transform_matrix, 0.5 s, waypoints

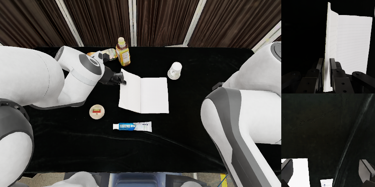R 321 -246 298, -3 -2 -100, -100 -4 3, 85. L 495 115 106, 10 -59 -80, 11 -80 60, 9. Camera 148 -2 849, 37 3 -93, 8 -100 1
right matrix: 0.039 -0.999 -0.027 0.321 -0.999 -0.039 -0.018 -0.246 0.017 0.028 -0.999 0.298; gripper: 0.085
left matrix: 0.989 0.111 0.102 0.495 0.150 -0.796 -0.587 0.115 0.016 0.596 -0.803 0.106; gripper: 0.009

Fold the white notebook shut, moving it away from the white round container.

left matrix: 0.989 0.142 0.031 0.491 0.145 -0.961 -0.237 0.056 -0.003 0.239 -0.971 0.135; gripper: 0.000
